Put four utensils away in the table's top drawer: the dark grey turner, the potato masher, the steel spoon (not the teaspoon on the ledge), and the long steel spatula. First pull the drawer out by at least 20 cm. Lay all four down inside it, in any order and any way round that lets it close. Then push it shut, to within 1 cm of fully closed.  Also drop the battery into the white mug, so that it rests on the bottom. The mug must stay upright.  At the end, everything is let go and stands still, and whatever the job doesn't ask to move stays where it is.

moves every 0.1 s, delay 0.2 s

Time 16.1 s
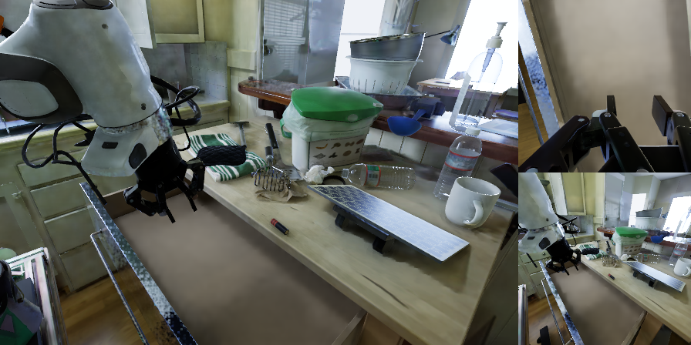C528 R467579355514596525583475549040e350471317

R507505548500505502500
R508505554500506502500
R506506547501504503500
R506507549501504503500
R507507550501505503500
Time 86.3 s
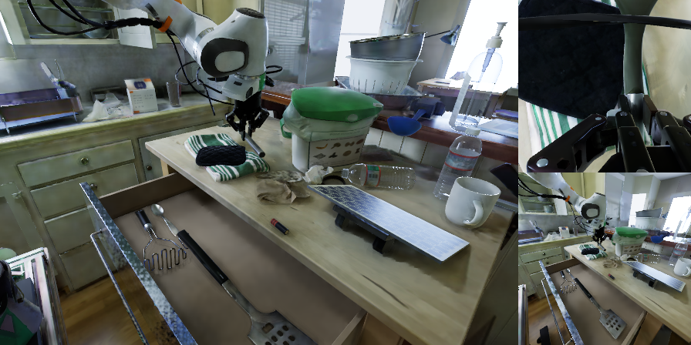C528 R492575447494595531594495534018e411474352

R492494460501494504490
R491494458502493505490
R492495453502492505490
R492494462502493504490
R492494460502493504490
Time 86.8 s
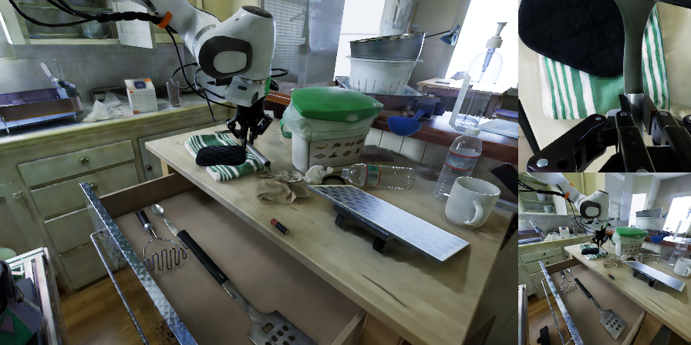C528 R494576432491595529592496539018e409472345

R490494460502493504490
R490495455502492504490
R490494463502494504490
R490494461502494504490
R489494459501493503490
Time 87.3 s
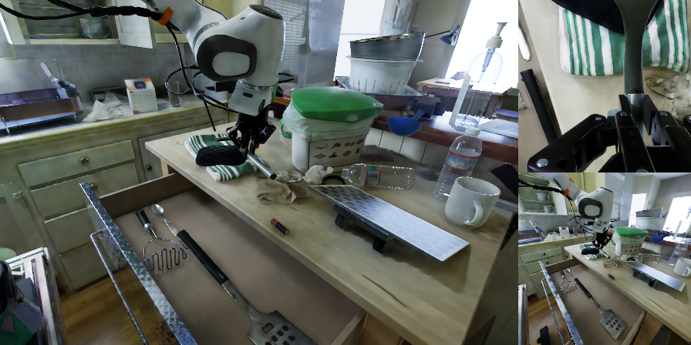C528 R495576416488595528589498545018e407469340

R489495454501492503490
R490494462501493503490
R490495459501493503490
R490495457500492503490
R490496451500492503490
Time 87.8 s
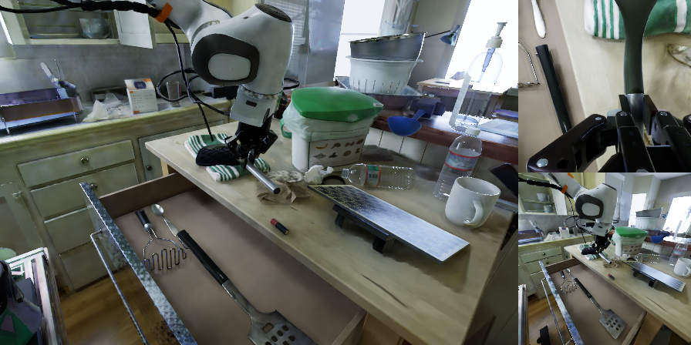C528 R495577402484595528587500549018e405468334

R490495459500493502490
R490495458500493502490
R489495457500492502490
R490495452500491502490
R491494460500493502490
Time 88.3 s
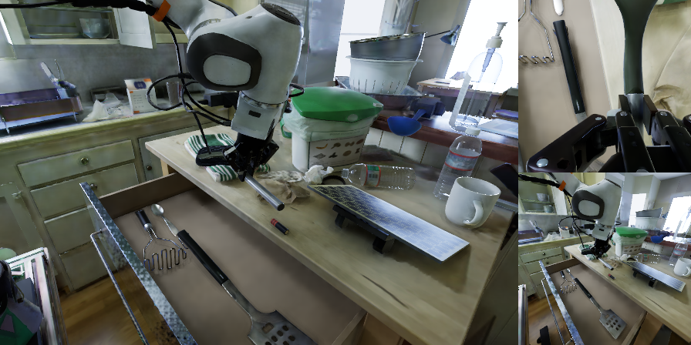C528 R494578388482595527584501554017e404467330

R491494458500493502490
R490495457500492502490
R490495452500492503490
R491495461500493503490
R492495459500493502490
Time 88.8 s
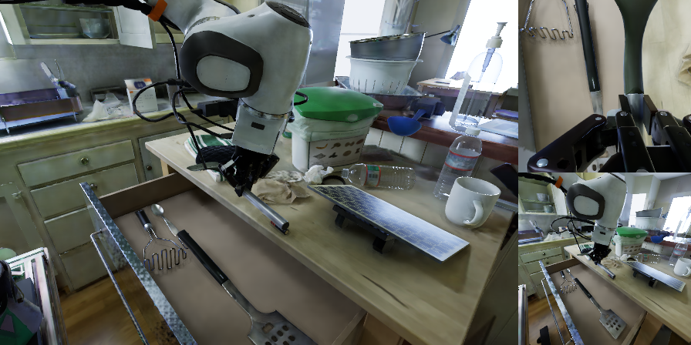C528 R494579372479595525581502559017e402466326

R492495458500492502490
R491496453500492502490
R492495461500493502490
R491501461500493502490
R491507462500492503490
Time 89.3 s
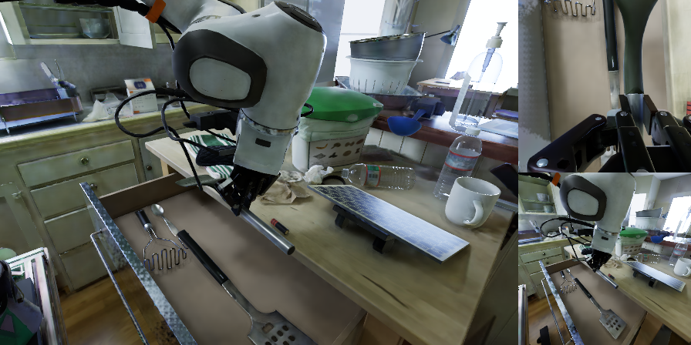C528 R494580357476595523577504564017e402466323

R491513458500491503490
R492511466500492503490
R494520472500494503490
R495530479500496502490
R497540480499497502490
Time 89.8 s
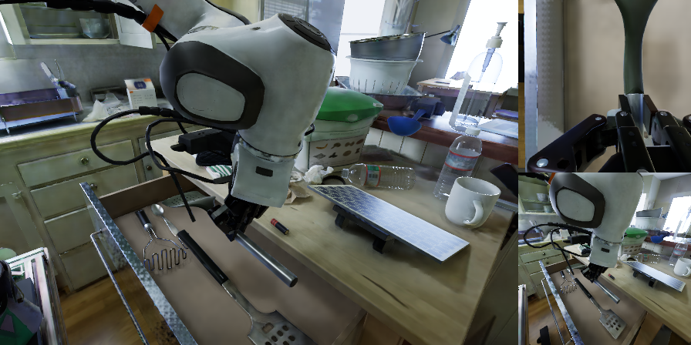C528 R492584344474594522573504568017e403466322

R500534485
R502538491
R503540496
R503545498
R503537498
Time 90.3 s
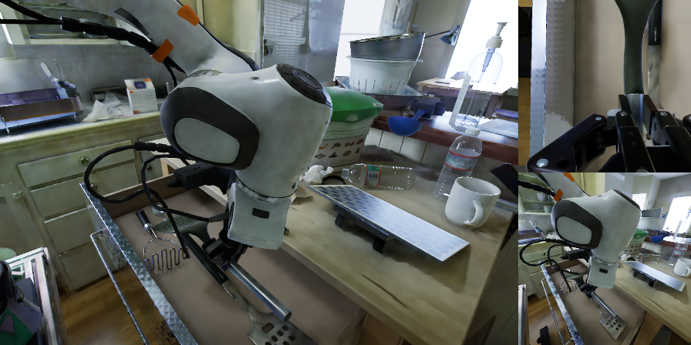C528 R489596338472594519571508570017e408468324

R503540498
R504541498
R503546499
R503538500
R501541498
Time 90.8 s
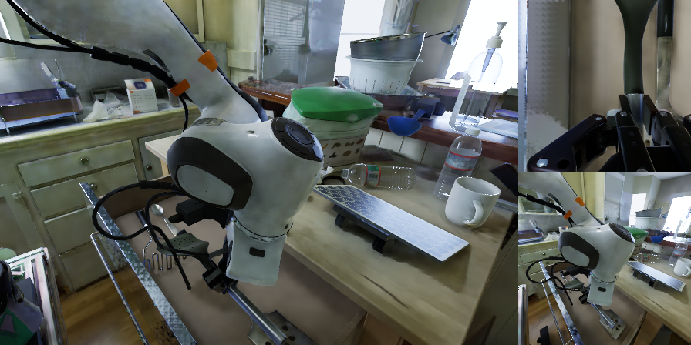C528 R489611337472594519571507570017e416471330

R500542497
R500543496
R500533496
R502530498
R504526500
